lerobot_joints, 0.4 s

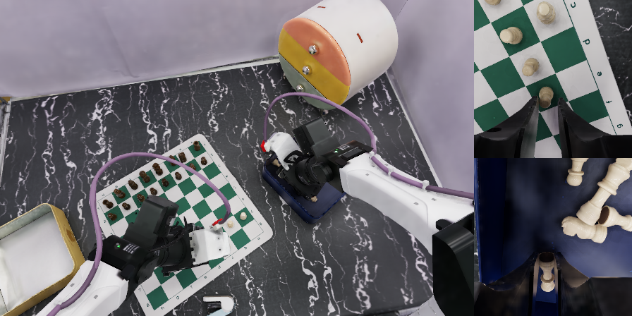R joints 16 108 67 -32 -9 -24, 351 -193 22, 25 23 -94, 68 -73 0, 16. L joints -33 95 52 -27 27 52, 242 86 38, 2 -54 -84, -100 -1 -2, 20. Camera 144 2 754, 39 -7 -92, -18 -98 0
{"right_j1.pos": 16.1, "right_j2.pos": 107.8, "right_j3.pos": 66.5, "right_j4.pos": -31.7, "right_j5.pos": -9.5, "right_j6.pos": -24.5, "right_grip.pos": 18, "left_j1.pos": -33.3, "left_j2.pos": 95.0, "left_j3.pos": 52.1, "left_j4.pos": -27.3, "left_j5.pos": 26.6, "left_j6.pos": 51.6, "left_grip.pos": 22}

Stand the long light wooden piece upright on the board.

{"right_j1.pos": 15.5, "right_j2.pos": 105.5, "right_j3.pos": 78.8, "right_j4.pos": -50.9, "right_j5.pos": -11.2, "right_j6.pos": -20.4, "right_grip.pos": 0, "left_j1.pos": -37.7, "left_j2.pos": 90.0, "left_j3.pos": 59.6, "left_j4.pos": -30.9, "left_j5.pos": 18.1, "left_j6.pos": 38.9, "left_grip.pos": 28}
